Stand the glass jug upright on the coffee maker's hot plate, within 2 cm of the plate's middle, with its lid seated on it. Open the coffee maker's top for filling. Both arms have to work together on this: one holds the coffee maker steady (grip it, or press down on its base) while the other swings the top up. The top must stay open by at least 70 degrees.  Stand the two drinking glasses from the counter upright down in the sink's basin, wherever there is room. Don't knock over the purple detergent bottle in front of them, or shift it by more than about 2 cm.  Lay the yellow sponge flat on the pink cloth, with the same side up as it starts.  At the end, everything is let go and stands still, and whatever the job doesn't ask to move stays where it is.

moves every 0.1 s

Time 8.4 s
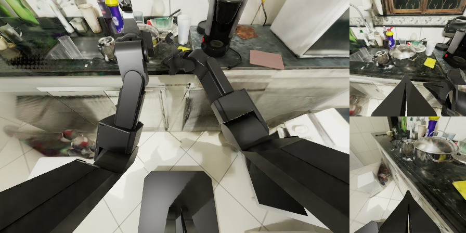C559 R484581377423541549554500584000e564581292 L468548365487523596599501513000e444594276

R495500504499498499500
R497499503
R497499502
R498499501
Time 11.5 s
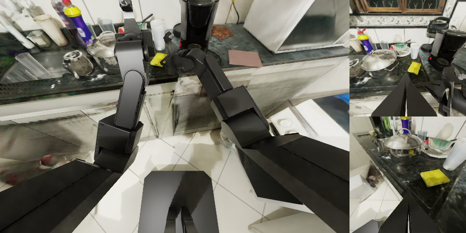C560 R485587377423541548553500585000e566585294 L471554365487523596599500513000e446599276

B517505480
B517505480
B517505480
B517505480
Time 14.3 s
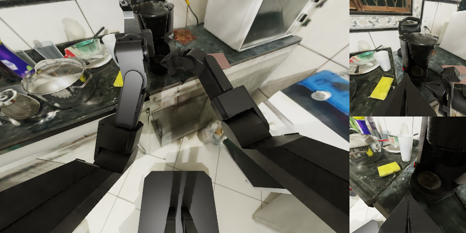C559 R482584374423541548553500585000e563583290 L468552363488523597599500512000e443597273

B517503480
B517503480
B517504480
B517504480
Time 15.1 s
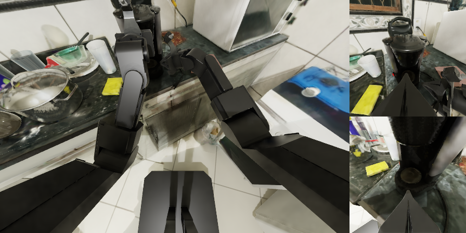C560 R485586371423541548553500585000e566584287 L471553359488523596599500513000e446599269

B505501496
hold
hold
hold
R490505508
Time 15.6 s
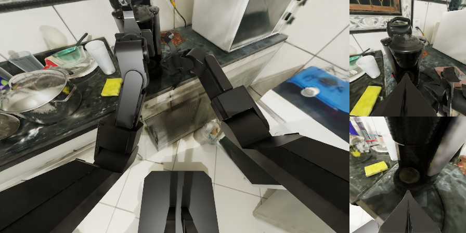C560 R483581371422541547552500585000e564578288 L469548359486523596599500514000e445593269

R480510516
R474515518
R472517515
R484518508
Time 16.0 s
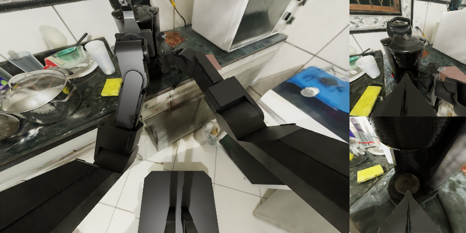C560 R475584378421540548552500585000e559573294 L468548359486523596599500514000e445593269

R495518502498500497500
R499513499e504496503 L500498506
R498512498e504495503 L500497513e496491511
R501511499 L499495518e496489515
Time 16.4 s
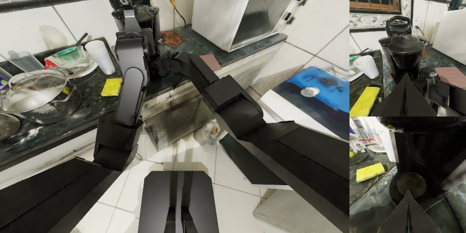C560 R471588377421540546550500586000e558571295 L469548361487524596599500514000e444592271

R507510504 L498494518
R506510503 L499497517499499500500
R504510502 L499498518
R504510501 L500495516
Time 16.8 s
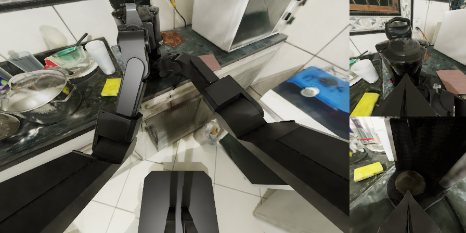C560 R472589377421540547551500586000e558571295 L468547368486524596599502514000e443589275

R504513501 L499493513
R504513501e505495503 L500490507
R504512500e505495503 L500486504
R506513499498500497500 L501485501e499491510
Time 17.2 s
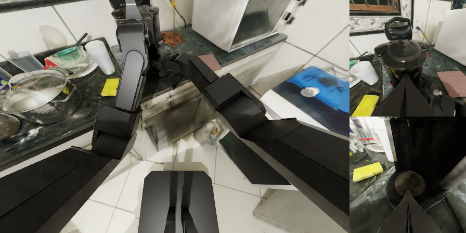C560 R471589378421539547551500586000e558569296 L468545370485526596599501515000e443586278

R506510500 L501481501
R506511501 L502478501
R506511501 L500478501
R506511500 L500475503
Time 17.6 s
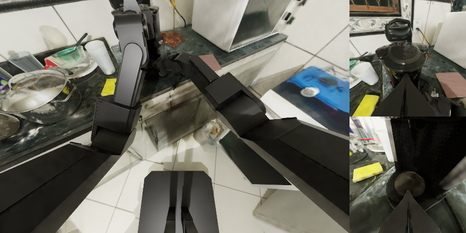C560 R471589378421539547550499586000e559569297 L468541371486527595599500515000e443583282

R506511499 L499475504
R505510500 L497471508
R505509500e506497501 L494472512
R505509500e506497502 L492471517
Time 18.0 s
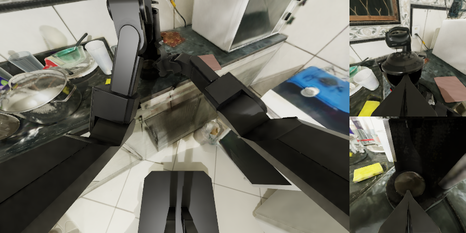C560 R471589378420539546551501586000e559568297 L468531374487524596599501513000e443577288

R505509500500501497500 L489470519
R505509500 L488470523
R504508499 L487471525
R504508499 L489481518
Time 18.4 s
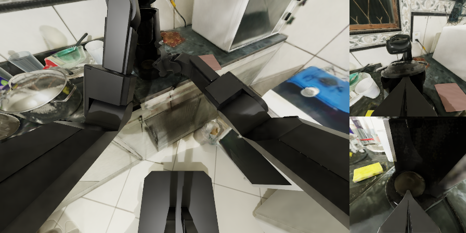C560 R471589378421539546551500586000e560567297 L466520382487524596599501514000e443568295

R504508499 L488483520
R504508499e505498501 L488482525
R504509499e505497501 L488483521
R505509499500500497500 L487484522
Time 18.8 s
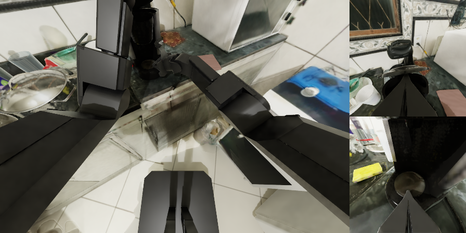C560 R471589378421539547551500586000e560567298 L463513390486523596599501514000e442560300

R504508499 L488488526
R504509499 L488492520
R504508499 L489493517
R504509499 L490496518
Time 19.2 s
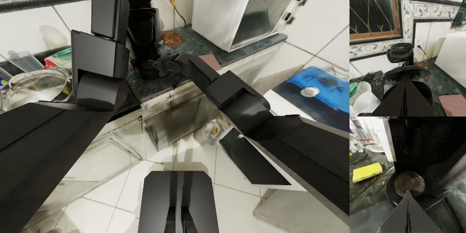C560 R471589378421539547551500586000e560566298 L460511398486523596599501514000e442554303

R504508499 L490496519
R504508499 L492496512
R504509499 L493497510
R504508499 L494497510
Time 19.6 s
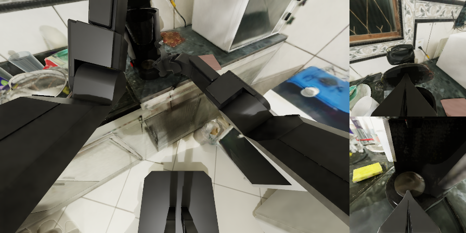C560 R471589378421539547551500586000e560566298 L458509403486524596599501514000e442551304

R504508499 L493497510
R504509499 L494497508
R504508499e505496502 L494497507
R504509499e505496502 L495497507
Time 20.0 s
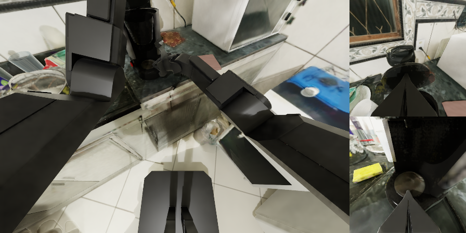C560 R471589378421539547551501586000e561566299 L457509406486524596599501515000e442548305

R505509499500500497500 L495497508
R504508499 L495496506
R504508499 L496497503
R504508499 L498497500
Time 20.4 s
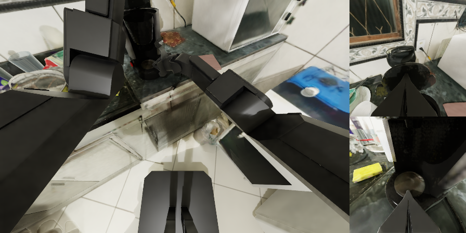C560 R471589378421539547551501586000e561565299 L456509408485524596599501515000e442547306

R504508499 L498497500
R504508499 L498497500
R504509499 L499498500
R504508499
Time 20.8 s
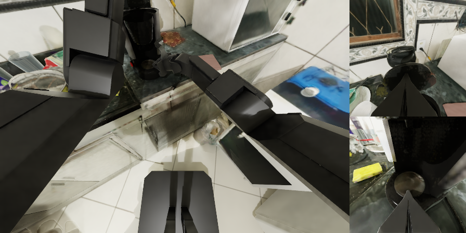C560 R471589378421539547551500586000e562565299 L456508408485524596599501515000e442547306

R504509499
R504509499
R504509499
R504508499
R504509499
R504508499
R504508499
R506498497 L502501485
R508487496 L503504470
R510477495 L504503461
R504476496 L501503472
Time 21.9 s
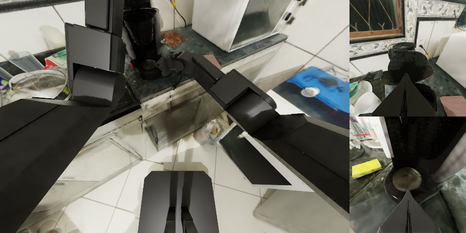C560 R476589378424545547553500585000e565566298 L457510399486526595599499515000e441553303

R506472488503500503514 L500501472502500502514
R510466479503501504508 L497504466501499502506
R515460473505502506506 L494507460502499501505
R506464480506500505500 L497507472
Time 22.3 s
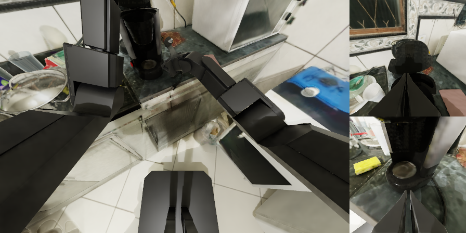C560 R485587372428547551558501582007e573573292 L455513387485527595599499516003e437560299

R502466476507502506515 L493504474503500502506
R507471472506507505516 L488506471502499502506
R512473462507508505510 L481511465
R506477471505504505500 L488510475
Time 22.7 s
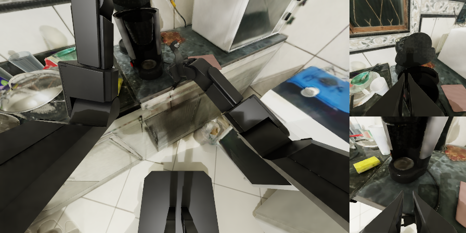C560 R492586363434546559567501574020e579581282 L450516377484526595599500517007e433567293

R504470473507504505517 L484506477502498500506
R511467474507508504517 L480509475501498500506
R514469465507509506510 L473513470
R507478472506505505500 L480511478500498501500
